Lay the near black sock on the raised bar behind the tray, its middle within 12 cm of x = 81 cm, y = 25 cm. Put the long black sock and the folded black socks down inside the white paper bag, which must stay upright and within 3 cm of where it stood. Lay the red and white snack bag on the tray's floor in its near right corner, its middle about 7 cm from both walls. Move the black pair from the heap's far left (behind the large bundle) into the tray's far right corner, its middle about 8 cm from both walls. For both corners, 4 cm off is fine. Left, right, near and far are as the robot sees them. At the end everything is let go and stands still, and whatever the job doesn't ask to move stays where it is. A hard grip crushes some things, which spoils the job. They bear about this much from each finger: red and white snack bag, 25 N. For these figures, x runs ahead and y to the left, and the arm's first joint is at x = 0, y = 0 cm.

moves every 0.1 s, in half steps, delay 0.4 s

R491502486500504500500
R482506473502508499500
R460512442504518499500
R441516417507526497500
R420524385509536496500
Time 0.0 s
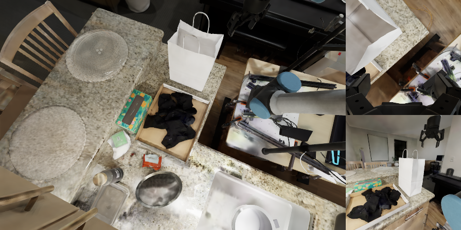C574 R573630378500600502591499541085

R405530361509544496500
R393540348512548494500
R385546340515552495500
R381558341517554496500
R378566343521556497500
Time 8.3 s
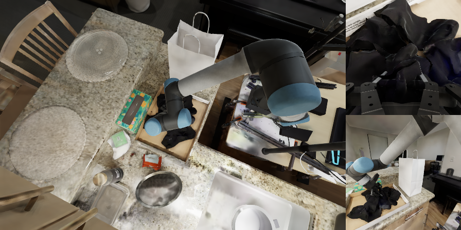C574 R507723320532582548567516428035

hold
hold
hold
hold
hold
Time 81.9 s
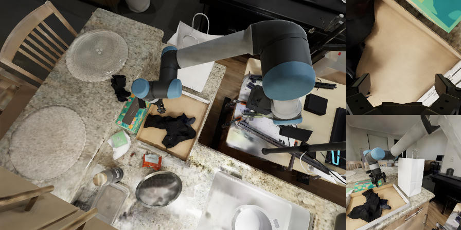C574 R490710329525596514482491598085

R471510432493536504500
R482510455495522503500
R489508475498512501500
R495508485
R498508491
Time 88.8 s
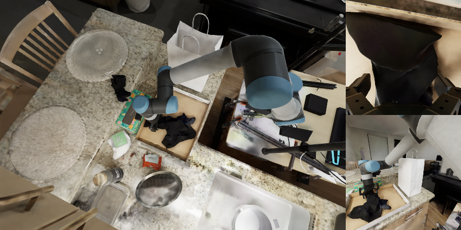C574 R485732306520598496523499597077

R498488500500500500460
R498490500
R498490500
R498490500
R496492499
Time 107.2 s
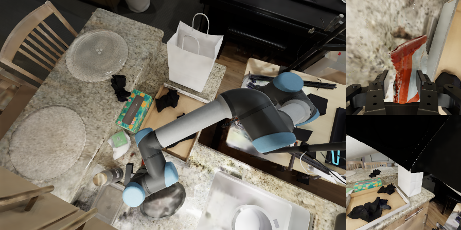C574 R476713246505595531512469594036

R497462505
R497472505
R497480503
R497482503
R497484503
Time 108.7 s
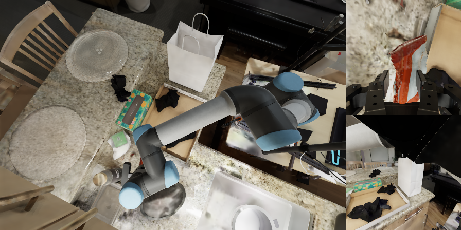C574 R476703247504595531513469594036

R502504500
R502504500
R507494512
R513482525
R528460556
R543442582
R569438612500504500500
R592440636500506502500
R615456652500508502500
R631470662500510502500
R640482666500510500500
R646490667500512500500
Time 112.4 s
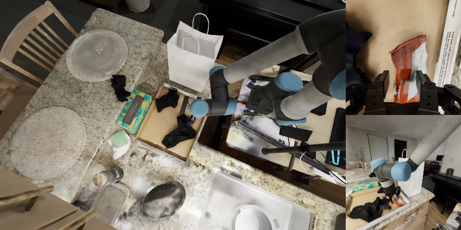C574 R539724325509595530528469591036

hold
hold
R500498500500502500523
R500498500500502500523
R500498500500502500523
R500498500500500500523
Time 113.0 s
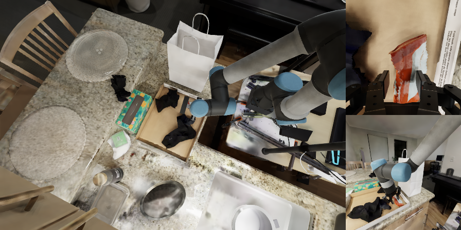C574 R539725325509595530527469591036

R498498500500500500509
hold
hold
hold
hold
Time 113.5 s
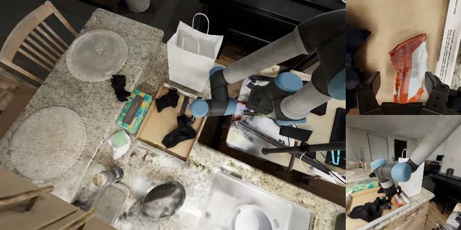C574 R539725325510595530528469591059

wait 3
R499490496
R500478492
R498472491
R496464489
R497460487
R495456485
R495452485
R497456487
R497456487
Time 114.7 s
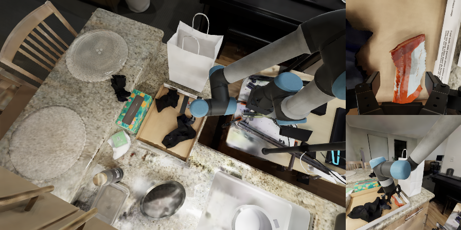C574 R539722325510595530528469591060

R497456487
R497454487
R495452487
R495450487
R494454488
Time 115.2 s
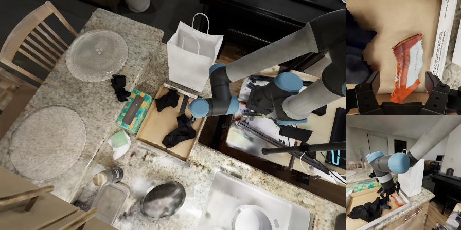C574 R538715323510595530528469591060

R496452489
R496452489
R496452489
R496450489
R496450489
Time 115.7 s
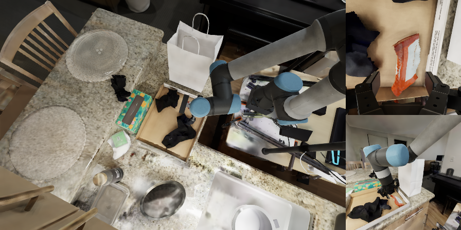C574 R537709321510595530528469591060

R494450488
R494450488
R496456489
R496454489
R496454489
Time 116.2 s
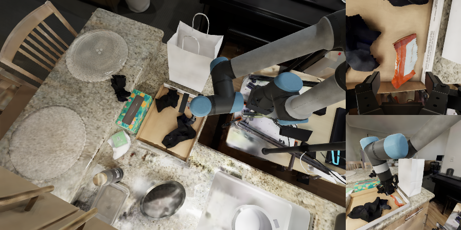C574 R537702320510595530528469591060

R496452489
R496452489
R496450489
R496460491
R496458491
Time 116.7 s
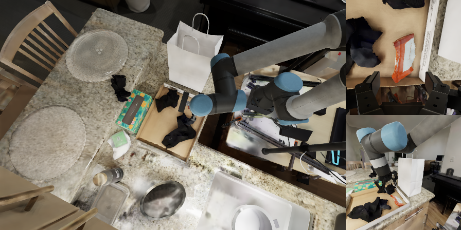C574 R536695318510595530528469591060

R496458491
R498466491
R499476494
R499486496
R500492498
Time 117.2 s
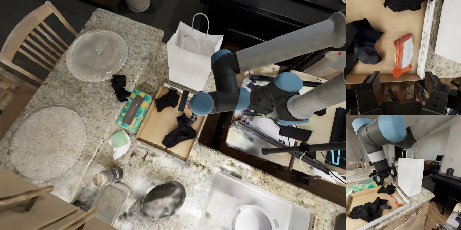C574 R535688317510595530528469591060

R500496498
R500496498
hold
hold
hold
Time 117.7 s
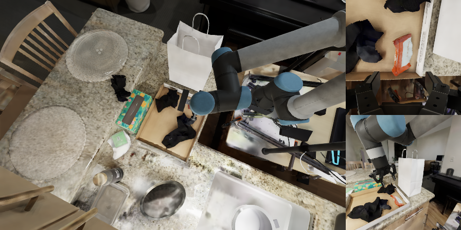C574 R535685316510595530528469591060

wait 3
R504502482498502501500
R506504464
R513506425491506504500
R519506391488508506500
R528510351482512508500
R533512321479514510500
R538514299475516509500
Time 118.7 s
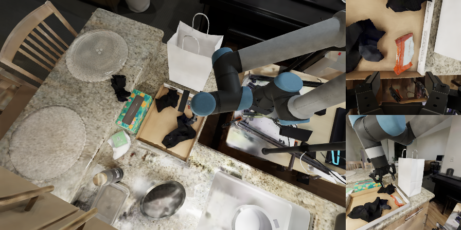C574 R535685314509595529529470591060

R540514290475518509500
R538516283475518509500
R536518281475518509500
R528522279477518509500
R521526277480516508500
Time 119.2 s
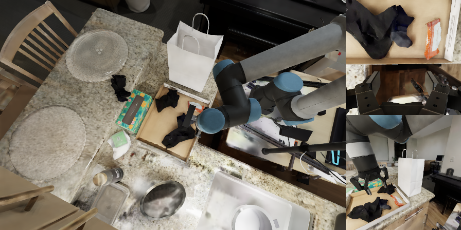C574 R539685292506598520535479591060

R510530279482516506500
R501534281485516505500
R489540282489516504500
R479546282491516504500
R467552285495516503500
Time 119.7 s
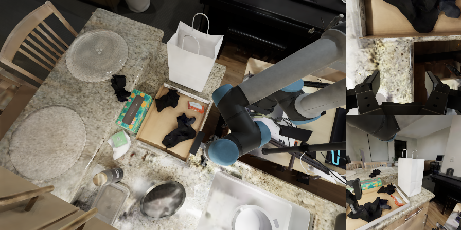C574 R544687259502600507544493589060

R459556287498516501500
R449560293498520500500
R441564300500524500500
R437564317500530500500
R434566333500534500500
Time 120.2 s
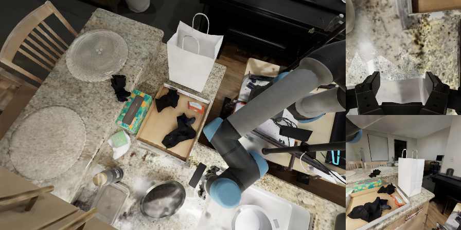C574 R542692227500600501552499586060

R430566348500540498500
R425566362500546498500
R419566372500550498500
R412568381500554498500
R410564409500552498500
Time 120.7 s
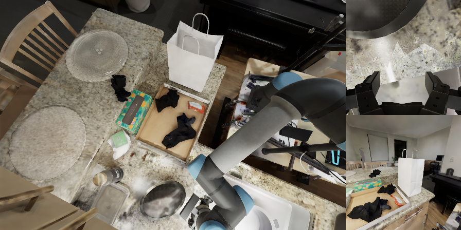C574 R533700198500600500563500578060

R408560436502550499500
R410554471502542499500
R410548498502538499500
R418542516502530500500
R426538526500526500500
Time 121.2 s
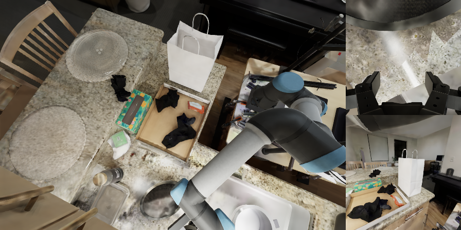C574 R520708179500600500580500559060

R445530524500518500500
R463524518500512498500
R478518513500506498500
R488516507
R492514506
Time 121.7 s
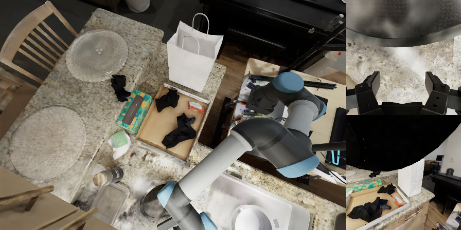C574 R508713177500600500590500544060

R495514505
R497512503
R499508504
R500504502
hold
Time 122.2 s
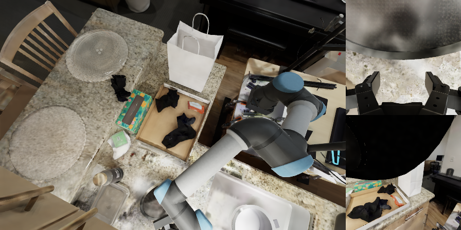C574 R504715178500600500592500540060

hold
hold
hold
R498498510
R494498519
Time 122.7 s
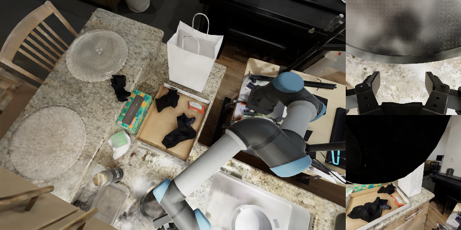C574 R504716179501600500592499540060

R492498519
R488494524
R486492525500502502500
R487490522
R485488521500504502500
R483488521500506502500
R483488519500508502500
R481488518500508502500
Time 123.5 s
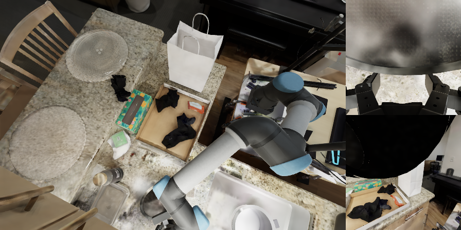C574 R503717182501600501592499540060

R482486516500508502500
R482486514500508502500
R484486515500508502500
R487486511500506502500
R490486510500506502500
